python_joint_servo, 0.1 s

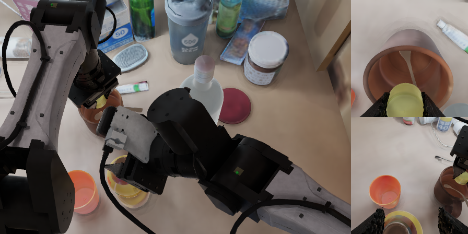R joints 44 82 64 -21 -17 -15, 269 95 224, 33 72 -61, 91 -41 2, 54. L joints -12 127 119 -82 0 -50, 420 139 118, -1 0 -100, 61 -79 -1, 30. Camera 60 30 828, 39 -5 -92, -12 -99 0
right.servo_j([0.761, 1.438, 1.125, -0.374, -0.299, -0.265])
right.gripper.move(0.054)
left.servo_j([-0.218, 2.220, 2.073, -1.429, 0.004, -0.878])
left.gripper.move(0.030)

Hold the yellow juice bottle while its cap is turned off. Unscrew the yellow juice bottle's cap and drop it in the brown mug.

right.servo_j([0.766, 1.461, 1.127, -0.454, -0.292, -0.266])
left.gripper.move(0.000)
